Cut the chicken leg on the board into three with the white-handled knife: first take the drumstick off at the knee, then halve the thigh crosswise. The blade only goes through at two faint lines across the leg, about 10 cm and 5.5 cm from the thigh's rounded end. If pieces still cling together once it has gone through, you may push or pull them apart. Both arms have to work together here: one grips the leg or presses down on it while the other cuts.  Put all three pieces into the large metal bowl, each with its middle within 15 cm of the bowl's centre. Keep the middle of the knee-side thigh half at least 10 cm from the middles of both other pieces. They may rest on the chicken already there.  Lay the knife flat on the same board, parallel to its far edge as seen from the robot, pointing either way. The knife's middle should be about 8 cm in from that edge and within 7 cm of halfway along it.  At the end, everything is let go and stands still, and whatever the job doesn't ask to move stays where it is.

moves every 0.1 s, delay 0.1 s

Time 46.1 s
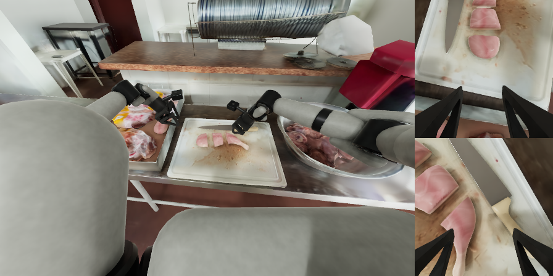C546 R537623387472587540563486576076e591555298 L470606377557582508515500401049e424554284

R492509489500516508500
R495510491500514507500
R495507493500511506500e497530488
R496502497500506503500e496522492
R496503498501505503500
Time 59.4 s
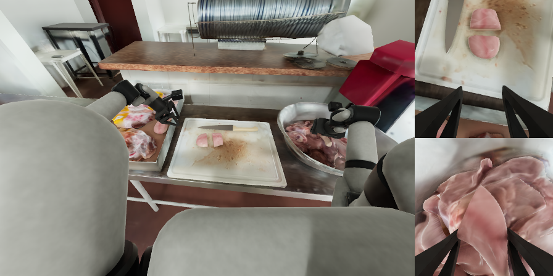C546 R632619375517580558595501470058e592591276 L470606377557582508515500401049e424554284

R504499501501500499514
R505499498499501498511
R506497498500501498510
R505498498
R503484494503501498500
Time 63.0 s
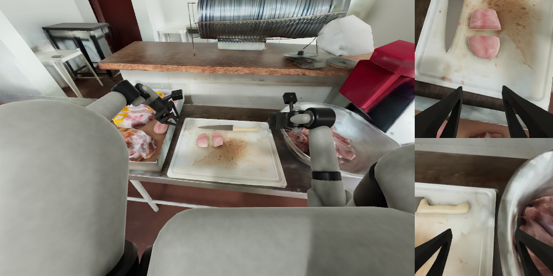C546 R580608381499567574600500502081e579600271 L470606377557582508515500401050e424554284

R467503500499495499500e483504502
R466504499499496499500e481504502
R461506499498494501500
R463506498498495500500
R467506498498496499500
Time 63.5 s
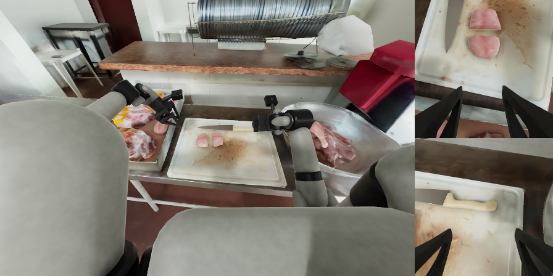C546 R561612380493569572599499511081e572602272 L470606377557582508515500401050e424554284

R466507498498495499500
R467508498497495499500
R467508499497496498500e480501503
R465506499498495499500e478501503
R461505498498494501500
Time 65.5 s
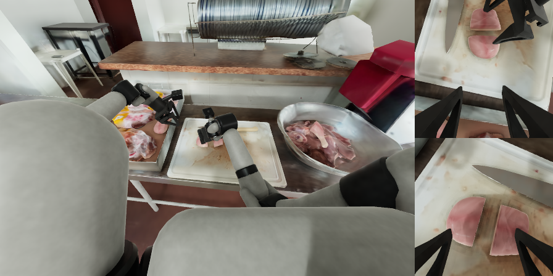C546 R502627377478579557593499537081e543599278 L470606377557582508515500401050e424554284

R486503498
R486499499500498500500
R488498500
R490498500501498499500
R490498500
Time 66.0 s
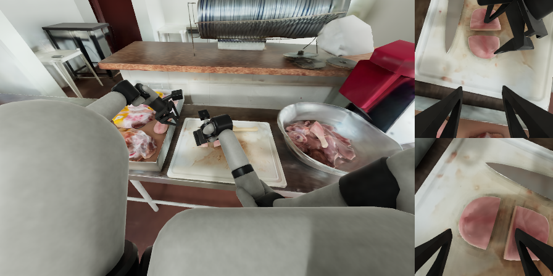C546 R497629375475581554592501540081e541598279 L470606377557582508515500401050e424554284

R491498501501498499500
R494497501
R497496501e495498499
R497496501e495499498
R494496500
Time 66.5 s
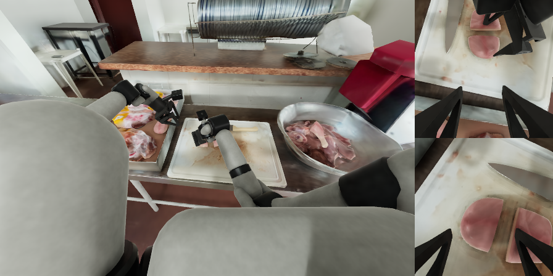C546 R496629376477581554592499540081e540598279 L470606377557582508515500401050e424554284

R495497499
R496497499
R497498500
hold
hold
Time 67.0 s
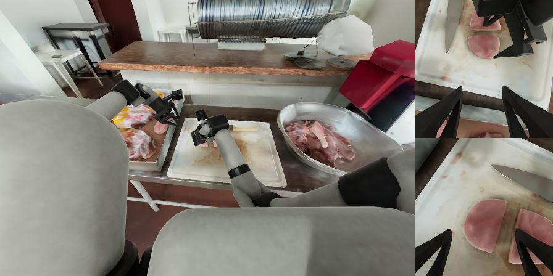C546 R495629376476580554591500541081e538597279 L470606377557582508515500401050e424554284

R500498500
R496507506499504500500
R492516512497509499500
R494521509497508499500
R500518504499504500500
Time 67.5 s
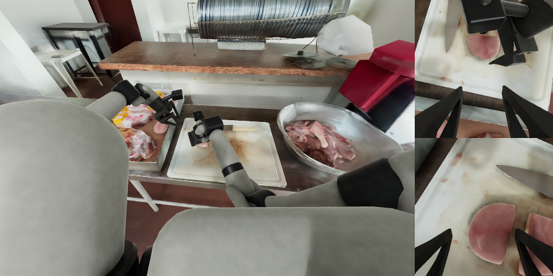C546 R491633378478581554593501537081e535596280 L470606377557582508515500401050e424554284

R504514501
R506513500
R505507501500501499460
R506504500500501499460
R505502500500501499460e495499497
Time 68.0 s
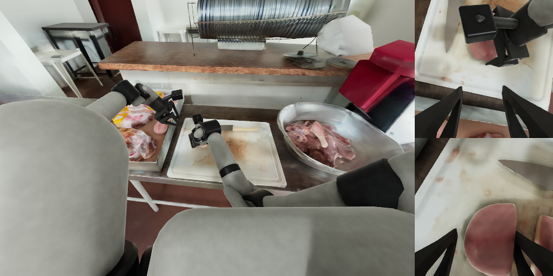C546 R490637379478581554593501536060e533595280 L470606377557582508515500401050e424554284

R505503500499501499460e494499497
R503504499499501499460
R503503499499501500460
R503483499501501500460
R502463499503501501490
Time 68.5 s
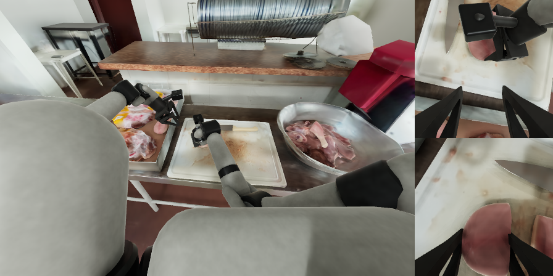C546 R491637379479581554594501535050e532595279 L470606377557582508515500401050e424554284

R509452502506501501490
R515454503506501501490
R526470503504502500490
R531483502503503499490
R534490502502503500490
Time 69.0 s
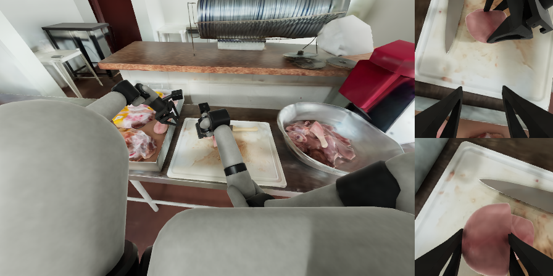C546 R499621379479577560595501532050e535597278 L470606377557582508515500401050e424554284

R537492503501503500490
R539491503502504499490
R536489503502503499490
R536490503502503500490
R538490503502504500490
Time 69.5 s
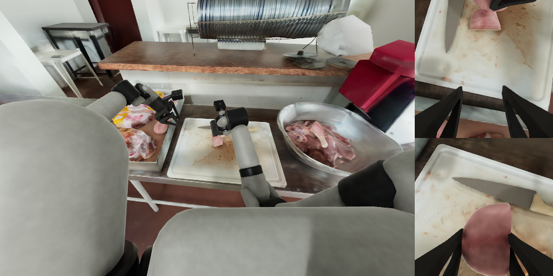C546 R516617379482576563596500527050e543600277 L470606377557582508515500401050e424554284

R537490503502504500490
R536490503502503500490
R536489503502503499490
R537489502502503499490
R536489502502503500490
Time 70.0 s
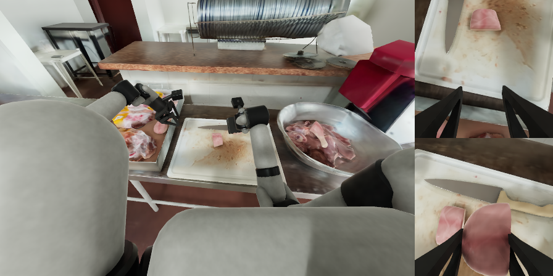C546 R533614380485574565597500522050e552602276 L470606377557582508515500401050e424554284

R537489502502504500490
R536490502502504499490
R535489503502503499490
R536489503502503500490
R537488502502504500490
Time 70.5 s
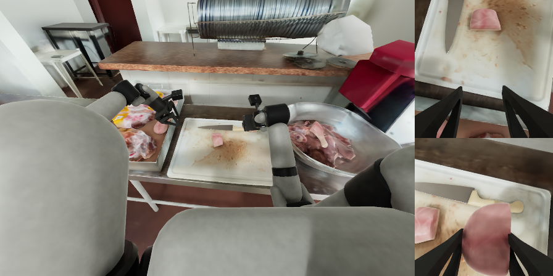C546 R551611381488572568599500517050e561602276 L470606377557582508515500401050e424554284

R536489502502504500490
R535489502502503500490
R536489501502503499490
R537489500502504499490
R536490499502504500490
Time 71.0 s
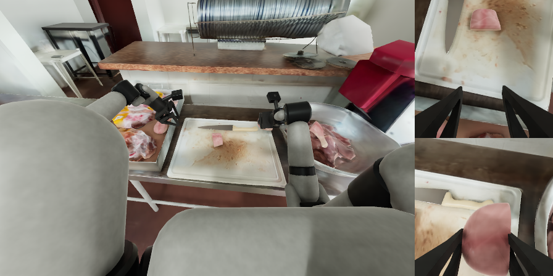C546 R568608381492571570599500511050e569601275 L470606377557582508515500401050e424554284

R536491498502504500490
R536492496502504499490
R536492495502505499490e516497494
R535495493501505499490
R539497491501506498490
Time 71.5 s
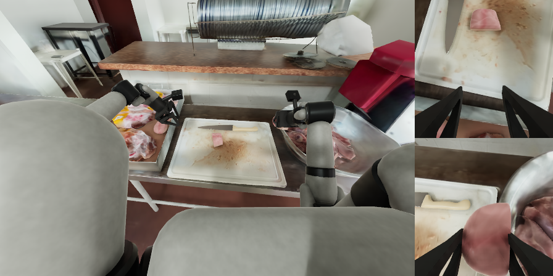C546 R585606380495570572600502505050e576600273 L470606377557582508515500401050e424554284

R538498490501506499490
R535499490501505499490
R533502491500505500490
R535503492499505500490
R531513496497504500490
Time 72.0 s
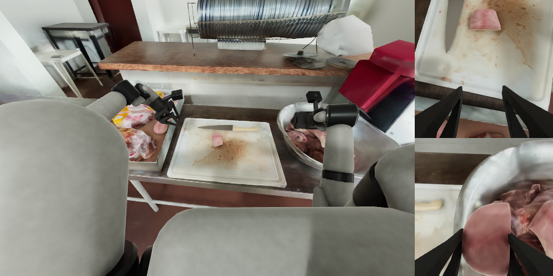C546 R603605376503569572600501495050e581600271 L470606377557582508515500401050e424554284

R526520500495502500490
R519526504492501500490
R518525507492501500490
R510513507496500499490
R503507504
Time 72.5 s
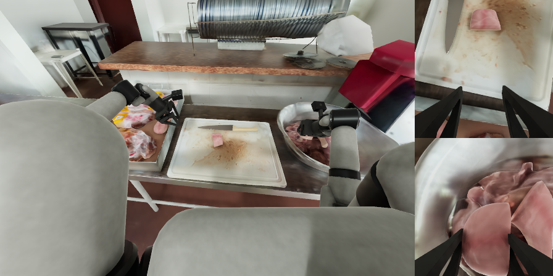C546 R615619376505577563600501490050e585597272 L470606377557582508515500401050e424554284

R499504501500499499517
R500504500500500499517
R500503500500500499515
hold
R499488494503500499500
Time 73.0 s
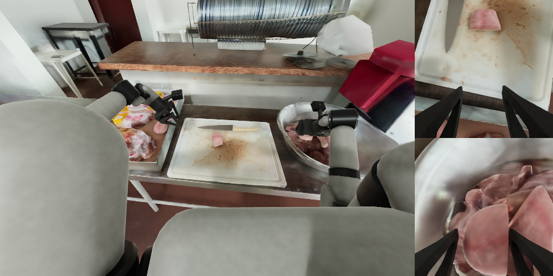C546 R615618377505576565600500492065e585597272 L470606377557582508515500401050e424554284

R499475489506500499500
R500469486508500499500
R502471485507501499500
R500486489503501500500
R500498495
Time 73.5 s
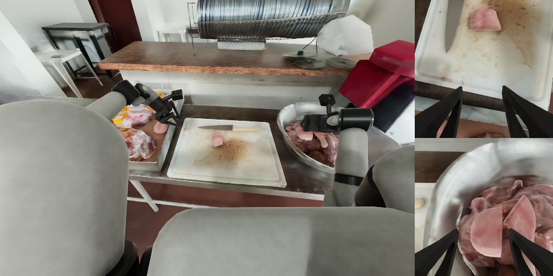C546 R613605373506568573600499492065e585599268 L470606377557582508515500401050e424554284

R501503497
R501503497
R502502497
R501503497
R502501498
R502500498
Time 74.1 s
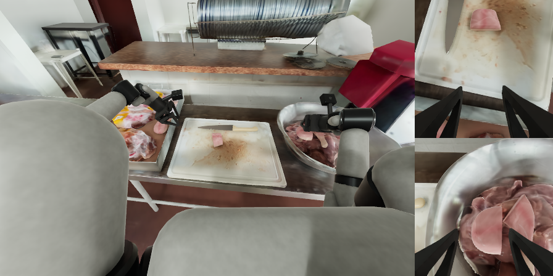C546 R613605372506568573600500492065e584600267 L470606377557582508515500401050e424554284

hold
hold
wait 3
R486499505502497500509
R473499509504495500509
R465498512506494500506
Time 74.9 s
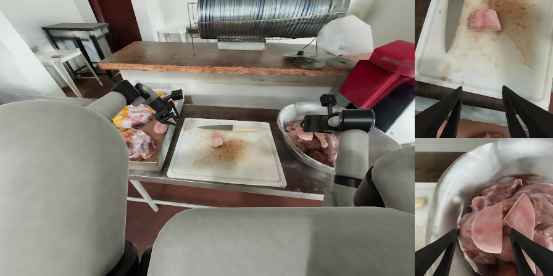C546 R609606373503567574600501495073e583601267 L470606377557582508515500401050e424554284

R464498513506494500500
R468498512506495499500
R467497512505494499500
R466498510505494499500
R467498510505495499500
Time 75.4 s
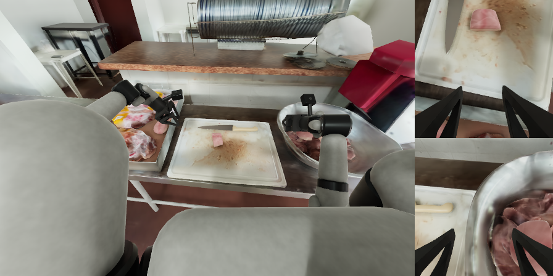C546 R594606378495561579600502505074e577604266 L470606377557582508515500401050e424554284

R466501508504495499500
R466502507503495499500
R466503505502496499500
R466503503501496499500
R466505502500496499500e497500498
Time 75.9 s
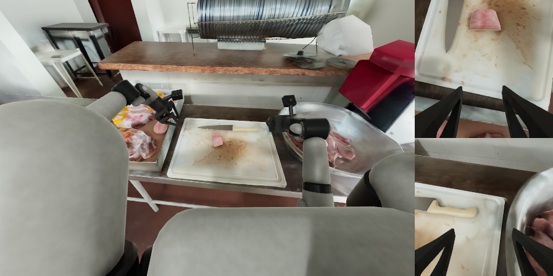C546 R577609381488558581599501513074e572605265 L470606377557582508515500401050e424554284

R468506501500497499500
R467507501500496499500
R467510500499496499500
R467510500499497499500
R467508500499497499500
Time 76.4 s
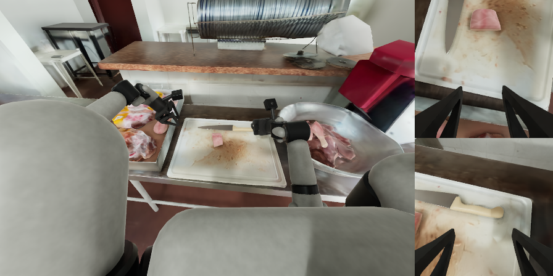C546 R560613381484559579598500520074e569606265 L470606377557582508515500401050e424554284

R467509500499497499500
R467509500500497499500
R466509500500496499500
R466509500499496499500
R467508501499497499500
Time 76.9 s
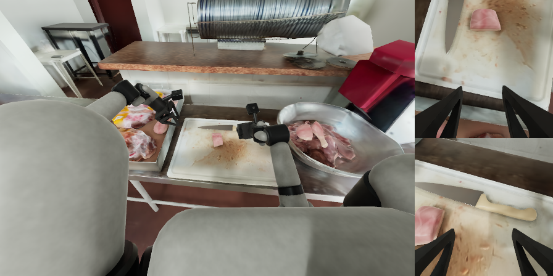C546 R543619380479561576596500527074e564607265 L470606377557582508515500401050e424554284

R467506501500497500500
R466506501500496500500
R467506501500496499500
R479502501
R482500501501499499500
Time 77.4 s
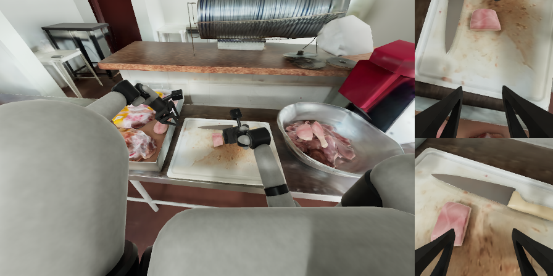C546 R528625379474564573594501533074e559606266 L470606377557582508515500401050e424554284

R481502502501499499500
R476503501500497499500
R487499502e500497505
R490497502
R488497502501499500500
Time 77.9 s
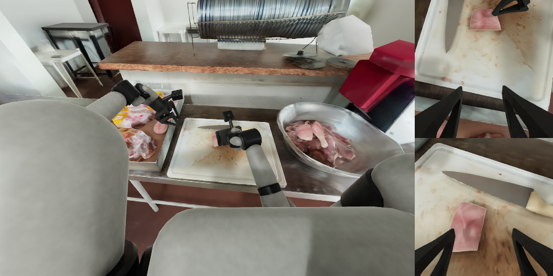C546 R521627379474564572594500534074e556606267 L470606377557582508515500401050e424554284

R487500500
R489498501501498500500
R489497502
R489498502
R489498501501499499500
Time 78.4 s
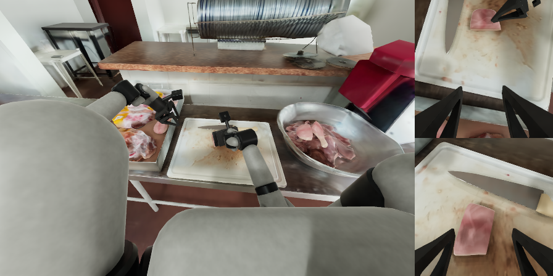C546 R517629379472565571593501536074e555606268 L470606377557582508515500401050e424554284

R490497501
R495496502
R497495502
R498495502
R498495502
R498495502
R498495502
